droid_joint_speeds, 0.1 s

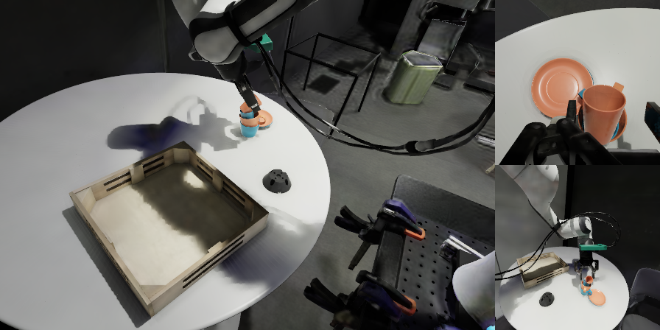R joints -9 46 -1 -80 -27 107 -40, 624 -219 110, -35 -39 -85, -70 71 -5, 66. Camera 323 442 542, 30 -67 -68, -87 -48 10

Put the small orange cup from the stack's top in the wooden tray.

[0.01, 0.00, 0.00, 0.00, -0.01, -0.01, 0.02, 0.22]
